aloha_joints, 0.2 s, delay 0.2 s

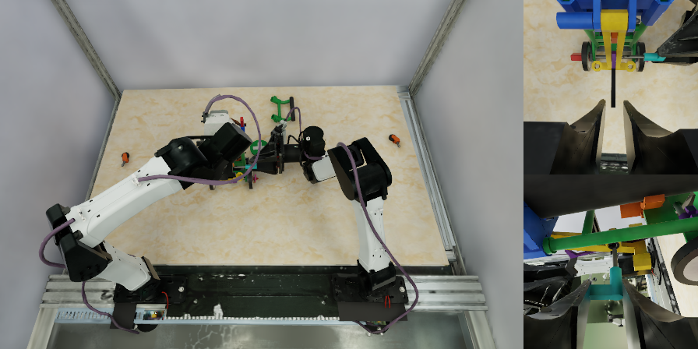R joints 23 127 61 66 -70 100, 341 11 135, -3 100 1, -20 1 -98, 32. L joints -53 85 88 -63 -35 -45, 268 87 240, 70 2 -72, 3 -100 0, 20. Camera -158 -46 946, 49 4 -87, 1 -100 -4
[-0.924, 1.490, 1.530, -1.093, -0.611, -0.783, 0.22, 0.394, 2.217, 1.059, 1.145, -1.225, 1.744, 0.36]

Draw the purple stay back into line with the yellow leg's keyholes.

[-0.897, 1.487, 1.463, -1.021, -0.589, -0.759, 0.22, 0.395, 2.206, 1.072, 1.092, -1.223, 1.708, 0.22]
